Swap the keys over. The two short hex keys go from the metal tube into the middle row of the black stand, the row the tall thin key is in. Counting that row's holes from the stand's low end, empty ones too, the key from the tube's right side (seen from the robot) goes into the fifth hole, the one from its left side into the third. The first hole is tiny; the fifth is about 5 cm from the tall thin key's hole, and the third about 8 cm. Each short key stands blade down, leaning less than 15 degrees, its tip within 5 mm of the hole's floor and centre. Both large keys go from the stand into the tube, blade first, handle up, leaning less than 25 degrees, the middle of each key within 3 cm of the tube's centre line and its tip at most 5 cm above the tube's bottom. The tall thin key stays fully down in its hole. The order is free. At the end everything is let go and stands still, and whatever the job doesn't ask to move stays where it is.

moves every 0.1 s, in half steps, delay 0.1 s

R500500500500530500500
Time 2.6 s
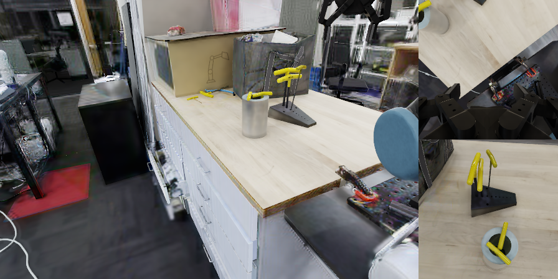C529 R583524403499600497596501473085

R500500500499558498500
R500500500498592497500
R500502500498604497500
R499502498498612497500
R500502497498612497500
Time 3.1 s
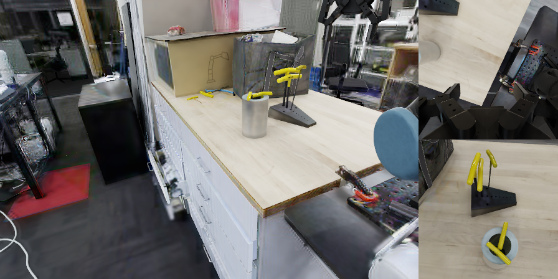C529 R583524403498600497565499424085

R500502497498612497500
R500502497498612497500
R499502498498612497500
R500502497498612497500
R500502497498612497500
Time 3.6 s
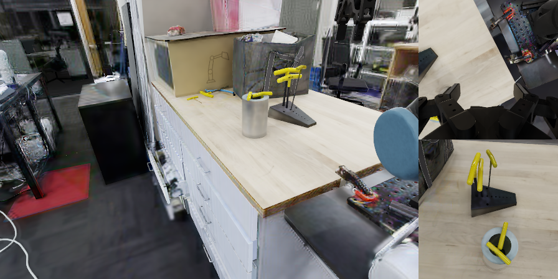C529 R583524403498600497481497402085

R500502497498612497500
R499502498498612497500
R499502498498612497500
R500502497498600497500
R500502497498588497500
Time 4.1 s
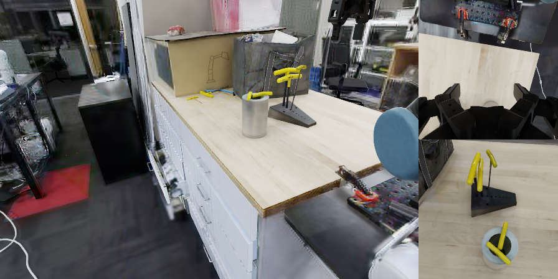C529 R583524403498600497411497454085

R500502497499550498500
R499502498500520500500
hold
hold
R500504497
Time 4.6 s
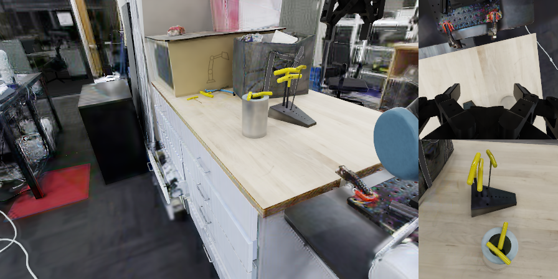C529 R583524403498600498402498482085

R500504497
hold
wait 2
R497502510500502497500
R488510537504506495500
R472522575510512493500
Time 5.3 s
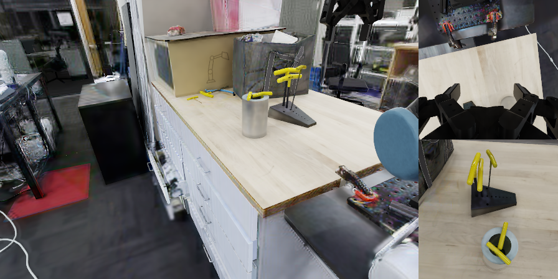C529 R583524404499600498401499483085

R451536611514518492500
R427552634520524490500
R401568644523526490500
R376586641527528492500
R358598627528528497500
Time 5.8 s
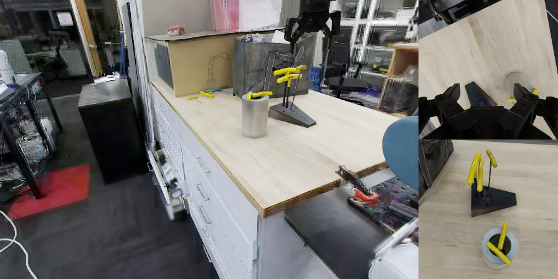C529 R568536431507599511400507500085

R349604606528530501500
R351604582526526505500
R367596557523522507500
R393580534518516507500
R432550517512512506500
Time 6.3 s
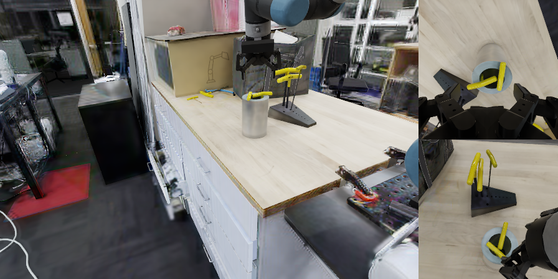C529 R536558452509595530402503522085

R468522507507506502500
R490506503
R497502500
hold
hold
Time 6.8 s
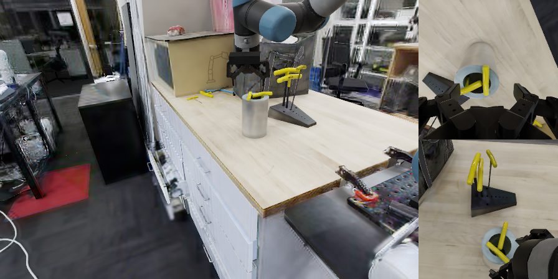C529 R530563453509594533403500526085

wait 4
R498502501500500500460
R501504502500500500460
R501504502500500500460
R500502500500500500461
R500502500499500498475
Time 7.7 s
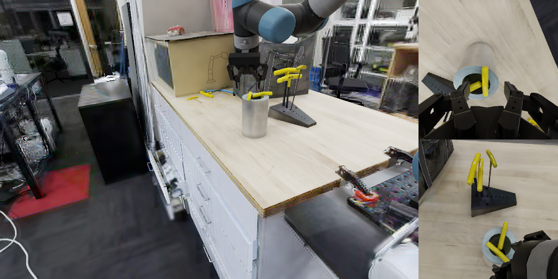C529 R530563453509594533403500526049

R500500500500500500487
hold
hold
hold
hold
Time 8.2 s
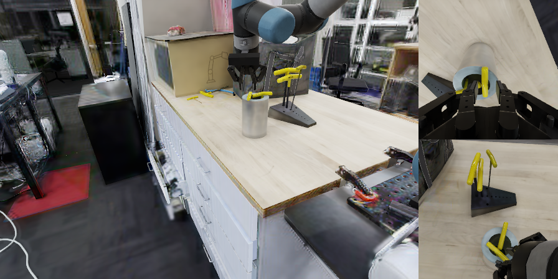C529 R530563453509594533403500526030

R503514500
R507540502500502500500
R508552501
R506536501
R504514499
R503504500
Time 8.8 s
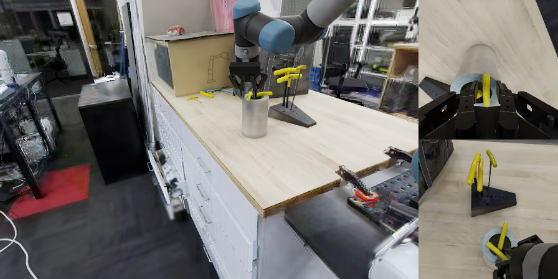C529 R530570453509594533404500526030

R502504499
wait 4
R500500500500502500470
R500500500500502500470
R500500500500500500471
R500500500500500500485
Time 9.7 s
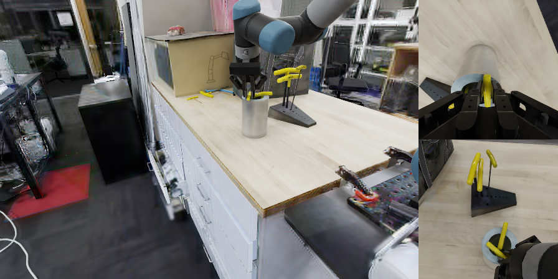C529 R531570453509594533404500527013

R500500500500500500488
R500500500498500501488
R500494500499500498488
R500488500
R500446500500502500490
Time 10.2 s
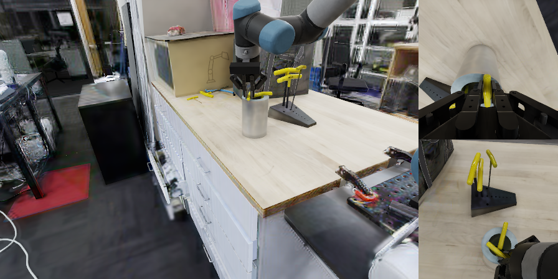C529 R531570453510594533404501527012

R498406501501504502490
R497376502501510502490
R497376502501516502490
R505378506501518502490
R513382510501516502490
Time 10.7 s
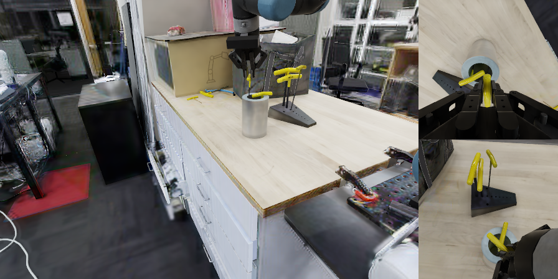C529 R531550453512594531406501534012

R539398528502512499490
R561410544503510500490
R568432546503508500490
R556442537501508502490
R530466520
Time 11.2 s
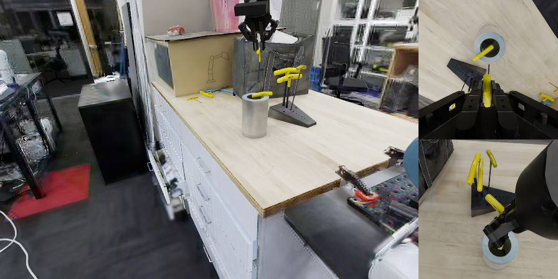C529 R541530461515594530409501542012

R514480509
R503492500
R501492502
R500492500
R500492500
R500496500
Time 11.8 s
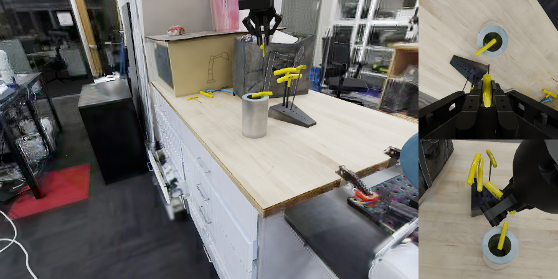C529 R544528462515594530410500544012

hold
hold
R505512504
R521550511
R543598517500504500490
R565642519
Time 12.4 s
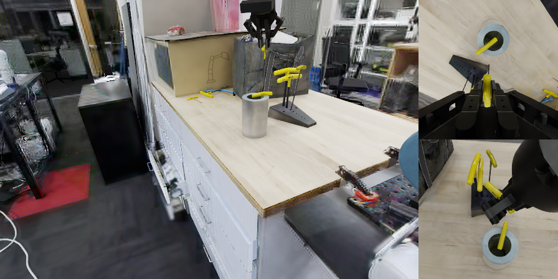C529 R546532464515594531410500544012

R577662509500508500490
R583666497499506498490
R579650485499508498490
R567620479
R544578482
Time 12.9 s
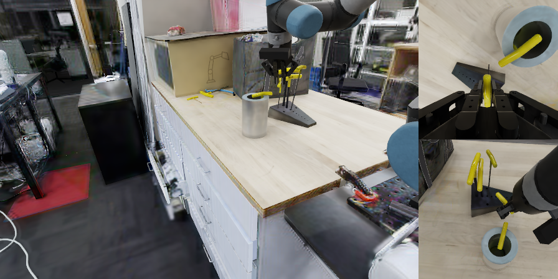C529 R563566464517594530412500548012

R521538489
R505514496
R502506499
R502506499
R502506499
R499506498
R499504498
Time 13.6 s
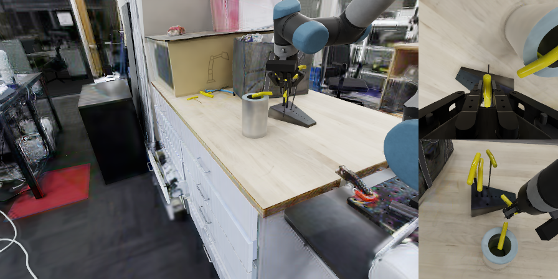C529 R567572462517594530413500549012

hold
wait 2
R531506514
R602516541
R666524559
R659522550
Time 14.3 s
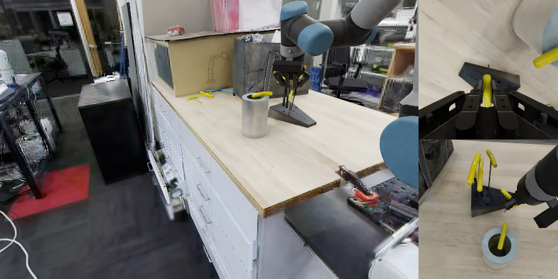C529 R578574466517594530413500549012

R587512524
R524504505
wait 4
R498502501
hold
R498504501
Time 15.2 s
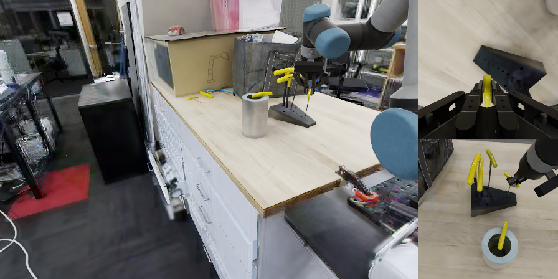C529 R593577471517594530413500549012

R498504501
R498506501
R498506501
R498506501
R500506500
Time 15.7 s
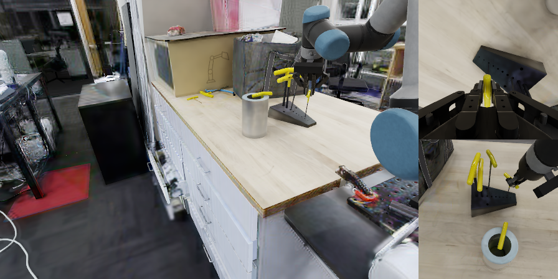C529 R593578471517594530413500549012

R499506498
R499504498
R500504500
R500504500
R500504500
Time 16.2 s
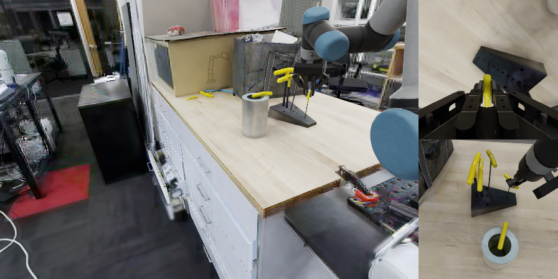C529 R593578471517594530413500549012

R500504500
hold
R500504500
hold
R500504500
R500504500
R500504500
R500504500
R500506500
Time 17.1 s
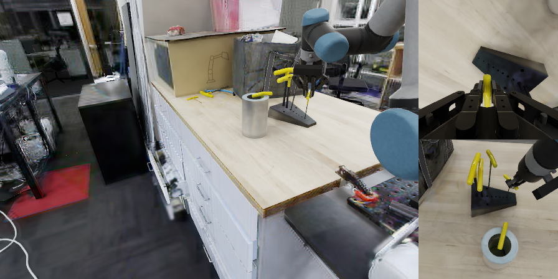C529 R593579471517594530413500549012

R500506500
R500506500
R500506500
R500504500
hold
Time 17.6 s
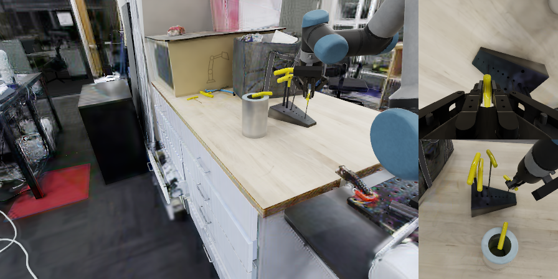C529 R593581471517594530413500549012

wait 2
R500504500
R500510500
R500514500
R500514500
R500510500500502500514
R500506500500502500513
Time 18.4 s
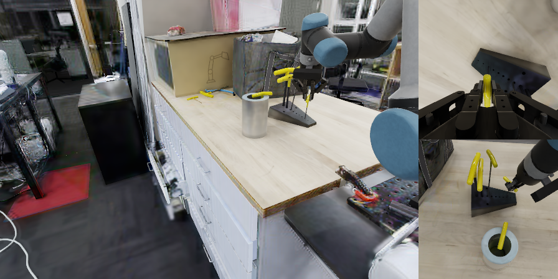C529 R593583471517594530413500549012

R499502498500500500513
R500500500500500500506
R499492498
R497484500
R496448495
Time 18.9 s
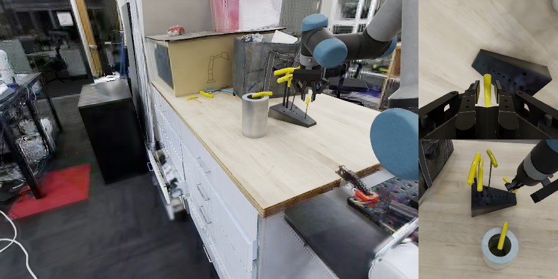C529 R593583471517594529413501550025

R495416494
R496428495
R497466500
R500494503
R500496503
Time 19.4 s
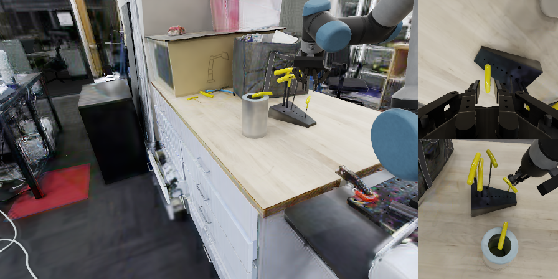C529 R592572470517594529413501550025

R500496503
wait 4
R496498501
R488498501498504501500
R478498501497510502500
R467498503497518502500
R456500501497522502500
R444498500496526501500
R438498497494530502500
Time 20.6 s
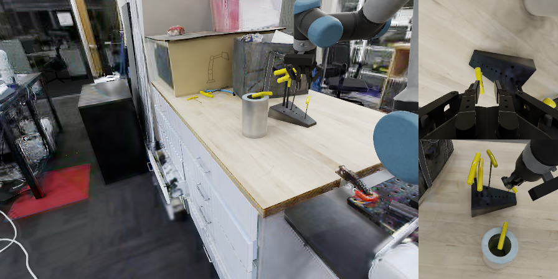C529 R585571470519595526419500559025

R431496495494534499500
R426494492496536498500
R420490488496536495500
R418488485499536496500
R418488482500536493500
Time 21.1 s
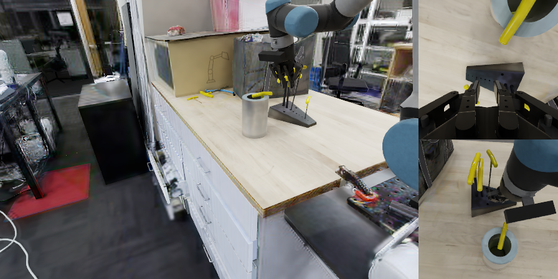C529 R569568469526595517439503579025

R420486478501536492500
R423484476501536492500
R427484473504532492500
R432484474506530491500
R439486473507526490500
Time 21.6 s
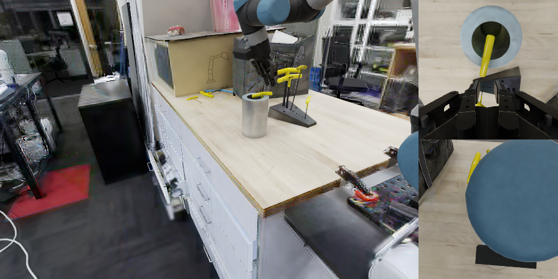C529 R551563464536593511463503593025

R449486476507522492500
R459490479505516494500
R469494486504512495500
R481500492502508496500
R492504496
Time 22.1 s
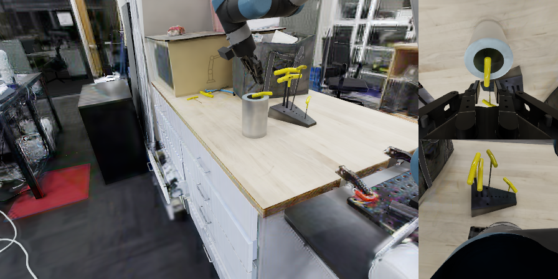C529 R540559459542590510477500597025

R499506498
R502506499
R502506499
R502504499
hold
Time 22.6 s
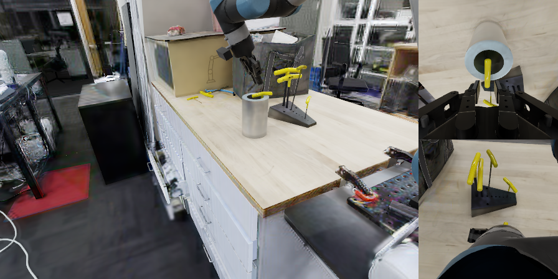C529 R540559459542590510478500598025

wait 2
R501526502
R506568505500504500500
R508584504
R508554501
R503516500
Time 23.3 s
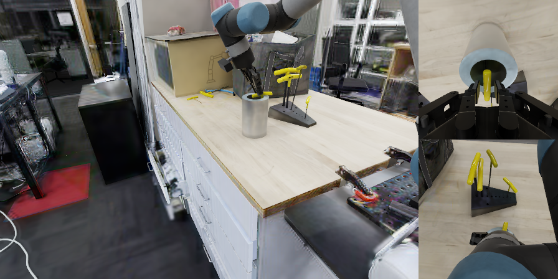C529 R541570459543590509479500598025

hold
hold
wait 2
R501500502500502500475
R501498502500502500475
R500498500500502500476
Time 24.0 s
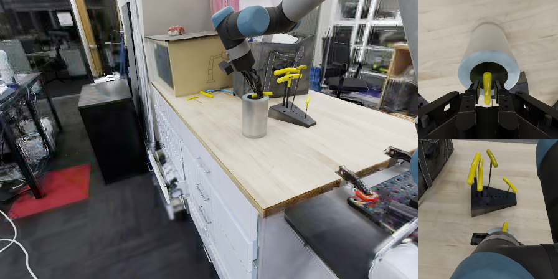C529 R541571460543590509480500598018

R500500500500500500488
R500500500500500500488
R500500500500500500488
R500494500
R500488500
R497442500500494500490
R496400498500490500490
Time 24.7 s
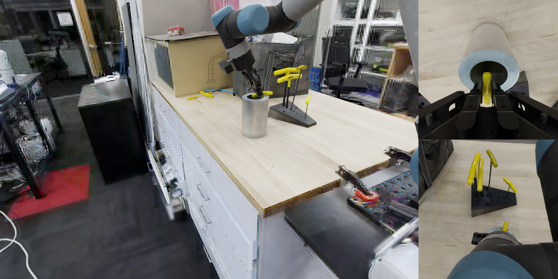C529 R541570459543590508480501598012

R494370499500476500490
R495370496503468500490
R509376498503460500490
R523382500503460500490
R541412504500464500490
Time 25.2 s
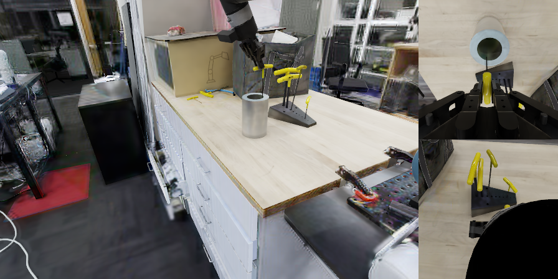C529 R541543459540590518460500591012

R549436508500470500490
R535468506500484500490
R514484502500492500490
hold
hold
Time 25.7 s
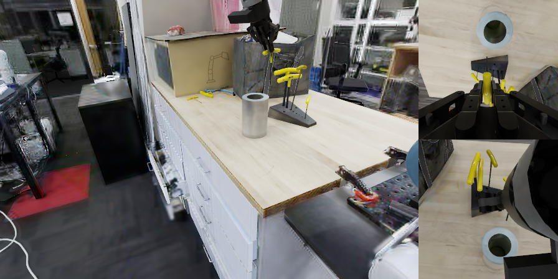C529 R548533460537590523445501584012

hold
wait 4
R502506503
R509526508498492501490
R519552515498484501490
R531580521497476502490
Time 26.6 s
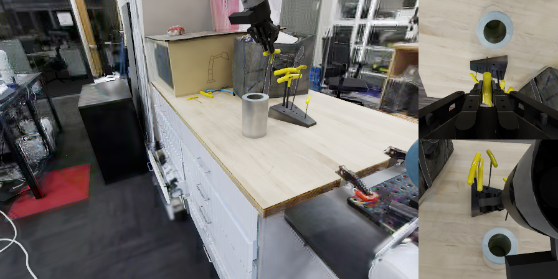C529 R549535461536590525442500582012

R543594523498472504490
R550604519497468502490
R554604511500464500490
R556600505500464497490
R553588497502466499490
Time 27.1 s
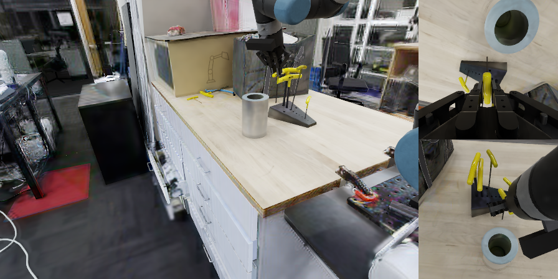C529 R559556465527591532424500565012

R548574493500472497490
R538556491502478499490
R527536492500486497490
R513518497
R504508499
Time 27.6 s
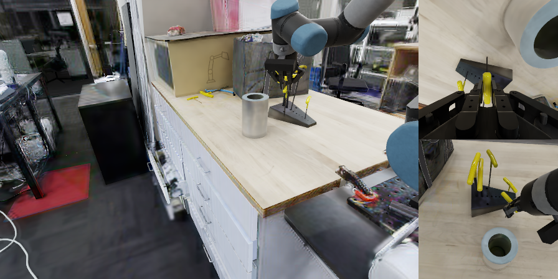C529 R568569463522590538413500550012

R503506500
R503506500
R501504502
R501504502
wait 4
R541506537
R624518599
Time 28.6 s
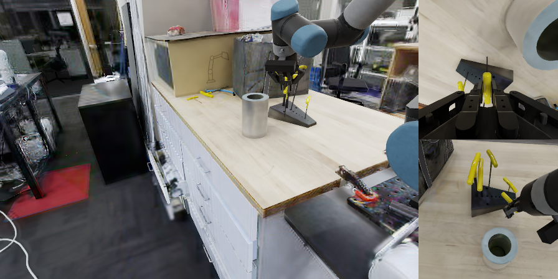C529 R568569464522590538413500549012

R660522620
R607514574
R531504521
hold
hold
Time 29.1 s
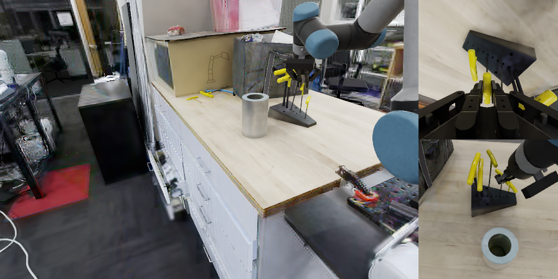C529 R589572480522590538413500550012

hold
R497500500
R497502500
R497506500
R497508500
R499508498
R499506498
R499506498
R499508498
